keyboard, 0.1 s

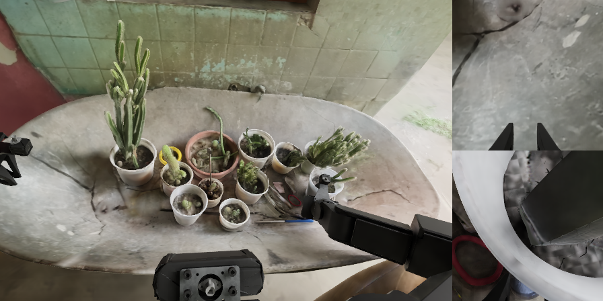R 343 691 368, 10 80 59, 99 0 -16, 25. L -434 469 285, 18 98 2, 11 0 -99, 17. Camera 720, 6 76 65, 100 -8 0

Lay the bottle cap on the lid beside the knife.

R> a1 z13
